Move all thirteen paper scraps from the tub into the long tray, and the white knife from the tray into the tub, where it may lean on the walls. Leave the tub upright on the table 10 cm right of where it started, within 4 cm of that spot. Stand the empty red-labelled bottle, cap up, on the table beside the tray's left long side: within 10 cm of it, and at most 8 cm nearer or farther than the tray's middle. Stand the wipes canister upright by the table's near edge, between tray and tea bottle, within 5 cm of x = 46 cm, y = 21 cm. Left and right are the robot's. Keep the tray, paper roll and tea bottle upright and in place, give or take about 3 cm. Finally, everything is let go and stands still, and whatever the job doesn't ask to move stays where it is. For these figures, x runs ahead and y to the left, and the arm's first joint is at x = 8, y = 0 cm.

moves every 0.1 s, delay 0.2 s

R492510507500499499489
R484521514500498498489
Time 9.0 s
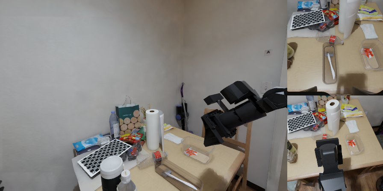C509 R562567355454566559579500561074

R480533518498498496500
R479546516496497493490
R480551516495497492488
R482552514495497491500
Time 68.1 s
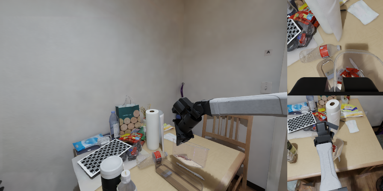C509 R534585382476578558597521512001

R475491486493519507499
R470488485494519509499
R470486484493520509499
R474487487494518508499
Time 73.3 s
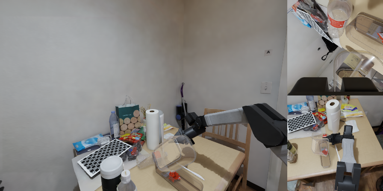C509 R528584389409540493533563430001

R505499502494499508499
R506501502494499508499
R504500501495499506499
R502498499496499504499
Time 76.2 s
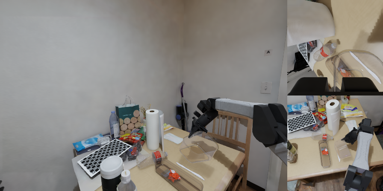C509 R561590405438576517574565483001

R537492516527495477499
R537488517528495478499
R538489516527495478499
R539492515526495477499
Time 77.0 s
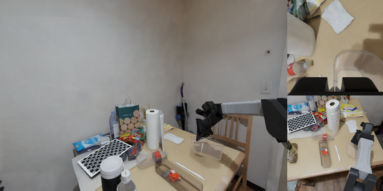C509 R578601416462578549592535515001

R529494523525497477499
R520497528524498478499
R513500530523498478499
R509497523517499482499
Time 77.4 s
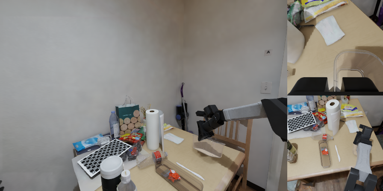C509 R585605425472569566596515525001

R504509519513499483499
R500521517510499484499
R499526516508499485499
R500523509505499487499
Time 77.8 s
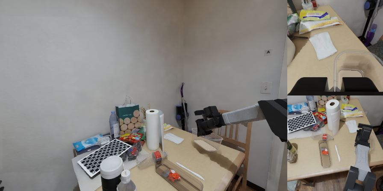C509 R586604436478556580596498527001

R502518504503500489499
R502513501501500491499
R502511499500501493499
R500509499500500494499
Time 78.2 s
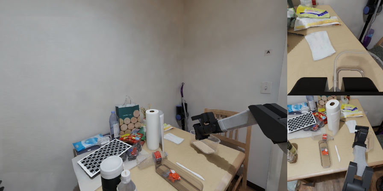C509 R586611438481555581595491528001

R499508499500500494499
R500508499500500494499
R499509499500500494499
R499509499500500495499
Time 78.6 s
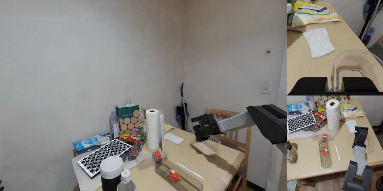C509 R586614438482557580595490528001

R499508499500500495499
R499507499500500495499
R499506498500500495499
R499506498500500496499
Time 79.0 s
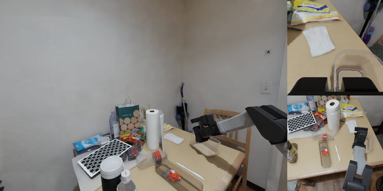C509 R586615438482557580595489529001

R499506498500501496499
R499506498500501496499
R499506498500500496499
R500505498499500497499
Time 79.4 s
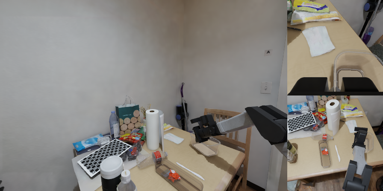C509 R586616438483557580595488528001

R501504498
R501503498
R501503498
R501503498
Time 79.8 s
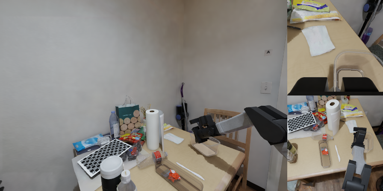C509 R586616438484557581595486529001

R501503498
R501503498
R501503499
R501502499
R501502499
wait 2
R500500500500500500533
R500500500500500500533
R500496501501500500525
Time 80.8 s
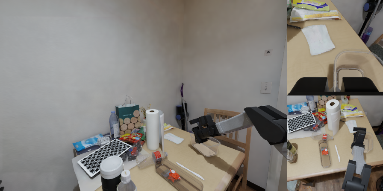C509 R586617437485558580595485529009

R499489502
R499475500
R498464496
R498445494504500502500
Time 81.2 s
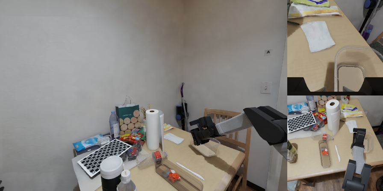C509 R587620436486561578595485529034

R497424495508500502500
R495422502511500503500
R490415499512498503500
R486416490508497503500
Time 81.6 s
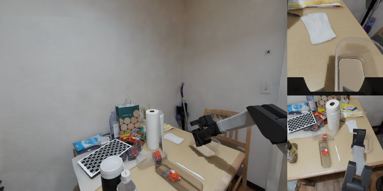C509 R588614431487565575595485529034

R486427495509497503500
R478435496510495504500
R471447490507493504500
R466458482503491503500
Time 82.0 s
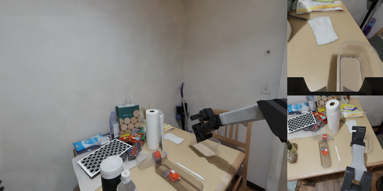C509 R585606425486568572594486532034

R462462478502490503500
R462465476502490504500
R463468474501490504500
R464471472500490504500
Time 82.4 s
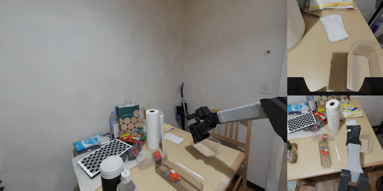C509 R576605417481573565590487541034

R464474472499490504500
R464475472499490505500
R465481474499489505500
R466487476499489506500
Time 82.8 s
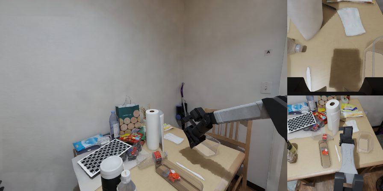C509 R566607406477580556585489551034

R471489481500491506500
R478498488501492506500
R485504496502493506500
R489508500503494506500
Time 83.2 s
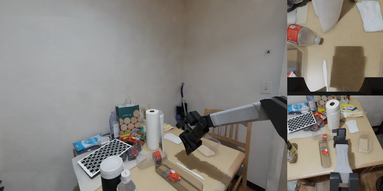C509 R558611398471583548580493559034

R491504502502495505500
R492507501501495504494
R493508502501496504494
R493508502501496504500
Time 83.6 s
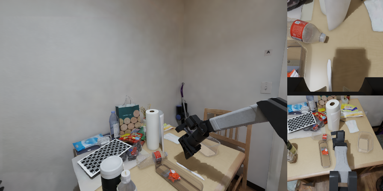C509 R557616397467582548578495562029

R494506502501496504500
R494503503502497504500
R493500503502497504500
R494500504502497504500
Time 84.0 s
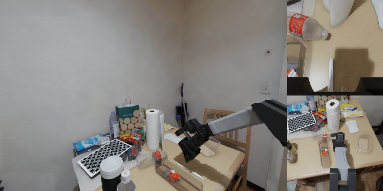C509 R556621397466582546576496565028

R494500504502497504500
R494501503501497504500
R494498503501498504500
R494494504502498504500
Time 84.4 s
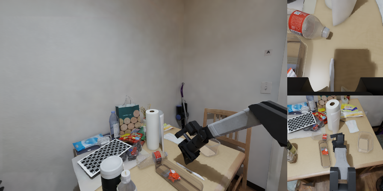C509 R556624396465582545575496566028

R494491505502499504500
R495491505503499504500
R495491505503499504500
R495491505502499503500
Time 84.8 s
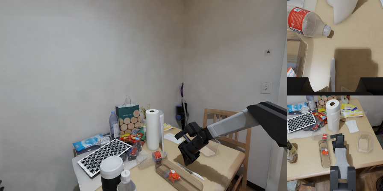C509 R555625396464582544575497566028

R496491503502499503500
R497491504
R498492504
R499493503
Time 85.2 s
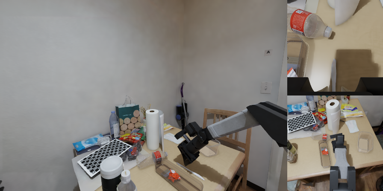C509 R554624396462581544574498567028

R500493503
R500493503
R501494503
R501494503
R501494502
R500494502
R500495501
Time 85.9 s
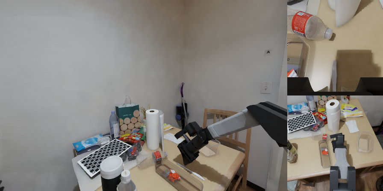C509 R554624397461581545574498567028

R500495501
R500496501
hold
hold
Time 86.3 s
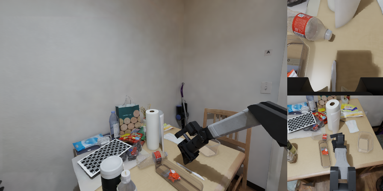C509 R554623397461580546574498567028

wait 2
R501508498498501499500
R502515497496501498500
R501515497496501498500
R502520496495501497500
R502525495495502497500
R502528494494502497500
R502528494494502497500
R502530494493502497500
R502531493493502496500
R502531493493502496500
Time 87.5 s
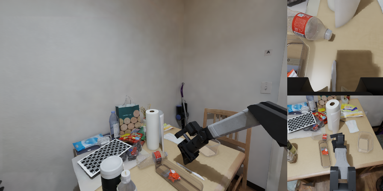C509 R554624397461581545574498567028

R502531493493502496500
R502529494494502497500
R501526494494502497500
R501524495495501497500
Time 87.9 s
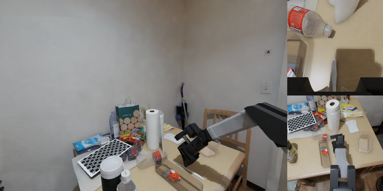C509 R555627396462582543574499567028

R501522495495501497500
R501522495495501497500
R501521496496501497500
R501521496496501497500
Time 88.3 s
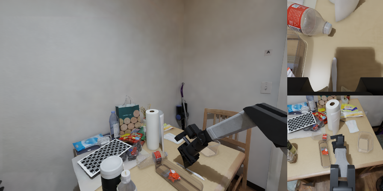C509 R555628396463583542575500567028

R500517496496501498500
R499508499
R500500500500500500500
hold
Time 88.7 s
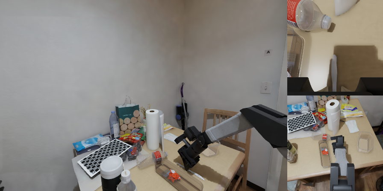C509 R555632395464584540575500566028

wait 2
R500502499
R500503499
R500503499
R500503499
R500502499
R500503499
R500503499
R501503498
R501504497
